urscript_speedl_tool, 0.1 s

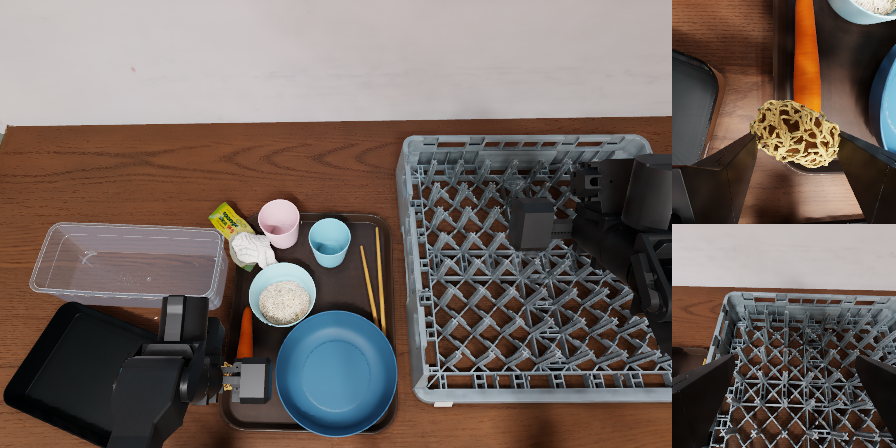R 301 529 304, -1 65 76, 100 -1 2, 86. L -183 747 113, 5 98 17, 100 -5 -1, 52. Camera 837, 0 89 46, 100 0 0

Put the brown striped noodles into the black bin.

speedl(in_tool([0.000, 0.000, 0.000, 0.00, 0.00, 0.00]), a=5) # right
rq_move(0) # right
speedl(in_tool([0.022, -0.193, -0.008, 0.26, 0.06, -1.53]), a=5) # left
rq_move(113) # left
